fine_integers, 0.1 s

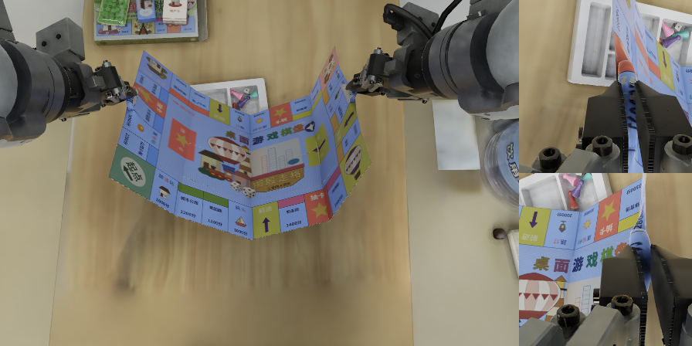R 537 -149 228, 22 34 -91, -16 -91 -37, 9. L 531 153 220, 32 -28 -91, 26 -89 37, 9. Camera 290 3 850, 20 -4 -98, -1 -100 4
53733,-14933,22809,-27470,2823,-2722,878,53129,15260,21995,27377,4483,3874,858

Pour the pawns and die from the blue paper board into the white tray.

54208,-14994,22962,-27489,2876,-2448,0,53632,15287,21958,27411,4568,3628,0
